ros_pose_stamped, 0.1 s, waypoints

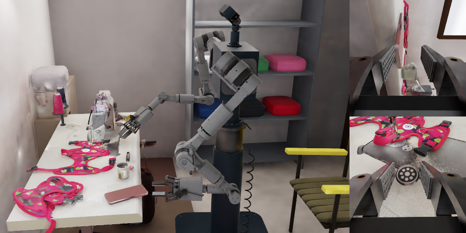R 552 -226 43, 69 48 -54, 57 -82 -1, 36. L 364 329 27, 100 -3 0, 0 0 100, 40. Base. Camera 326 1685 846, -3 -94 -34, -100 3 0
right_pose: {position: {x: 0.5524, y: -0.2262, z: 0.0432}, orientation: {x: -0.839, y: -0.261, z: -0.455, w: 0.145}}
right_gripper: {position: 0.0361}
left_pose: {position: {x: 0.3642, y: 0.3285, z: 0.0274}, orientation: {x: 0.508, y: 0.492, z: 0.492, w: 0.508}}
left_gripper: {position: 0.0403}
base: {forward: 0.0000, left: 0.0000, turn_left: 0.000}

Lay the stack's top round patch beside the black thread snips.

right_pose: {position: {x: 0.5154, y: -0.1256, z: 0.0504}, orientation: {x: -0.797, y: -0.360, z: -0.443, w: 0.196}}
right_gripper: {position: 0.0345}
left_pose: {position: {x: 0.3638, y: 0.3287, z: 0.0271}, orientation: {x: 0.509, y: 0.494, z: 0.489, w: 0.507}}
left_gripper: {position: 0.0419}
base: {forward: 0.0000, left: 0.0000, turn_left: 0.001}
